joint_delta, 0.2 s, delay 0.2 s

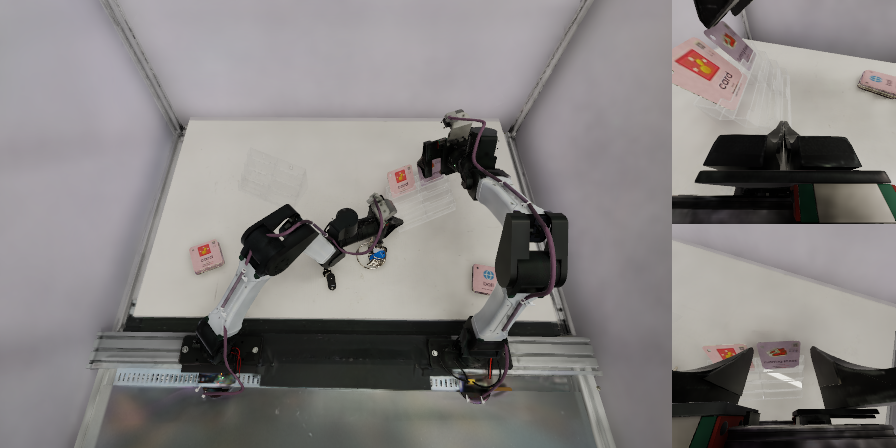R joints 0 101 69 4 -21 -10, 502 -249 147, 82 36 -44, 39 -92 -2, 90. L joints -48 134 64 70 16 1, 354 -153 41, 42 -90 -7, -91 -42 -2, 0. Camera -179 11 941, 50 2 -87, 2 -100 -1

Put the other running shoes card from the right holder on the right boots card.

R504509505525487500501 L500505498472500497500
